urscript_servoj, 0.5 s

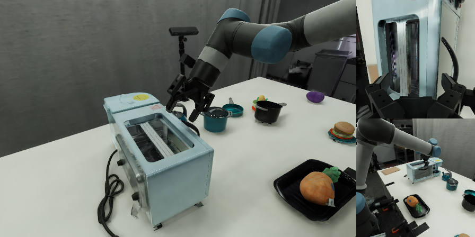R joints -180 -62 86 -118 -54 6, 672 281 238, 5 59 -81, -7 -80 -59, 85. Camera 280 555 508, 71 -48 -51, -57 -82 -2
servoj([-3.1385, -1.0786, 1.4984, -2.0615, -0.9433, 0.1105])
rq_move(1)

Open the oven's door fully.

servoj([-3.1377, -1.0522, 1.5290, -2.1174, -0.9292, 0.1198])
